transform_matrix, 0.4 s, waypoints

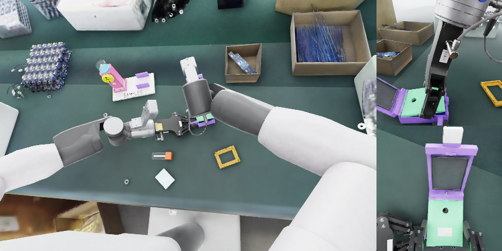R 452 -108 41, 27 8 -96, 27 -96 -1, 59. L 416 -67 16, 25 -88 -41, -96 -27 0, 10. Camera 152 -204 737, 33 19 -92, 6 -98 -18
right matrix: 0.924 0.270 0.269 0.452 0.258 -0.963 0.082 -0.108 0.281 -0.006 -0.960 0.041; gripper: 0.059
left matrix: 0.110 -0.962 0.248 0.416 -0.391 -0.271 -0.879 -0.067 0.914 -0.001 -0.406 0.016; gripper: 0.010

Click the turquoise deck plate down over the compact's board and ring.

right matrix: 0.896 0.272 0.351 0.451 0.251 -0.962 0.105 -0.109 0.367 -0.006 -0.930 0.036; gripper: 0.047
left matrix: 0.109 -0.963 0.245 0.415 -0.391 -0.269 -0.880 -0.068 0.914 0.000 -0.406 0.016; gripper: 0.000
